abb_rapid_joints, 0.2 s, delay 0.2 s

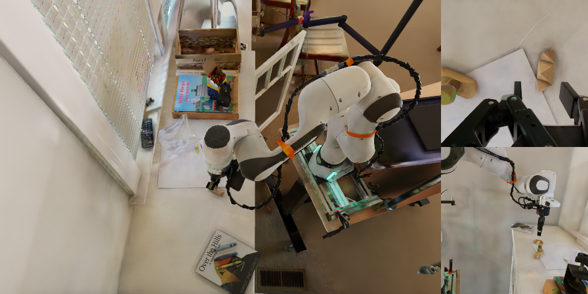R joints 0 0 4 -111 -1 111 45, 559 32 82, 0 0 -100, 67 74 0, 47. Camera 657 392 1080, -13 -44 -89, -96 29 0
MoveAbsJ [-0.4,-0.1,3.8,-110.8,-1.1,111.0,45.4], vmax, fine, tool0;
g_MoveTo 46.7;

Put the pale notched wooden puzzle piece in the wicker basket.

MoveAbsJ [0.4,1.9,4.5,-109.1,-1.0,111.0,48.1], vmax, fine, tool0;
g_MoveTo 46.0;
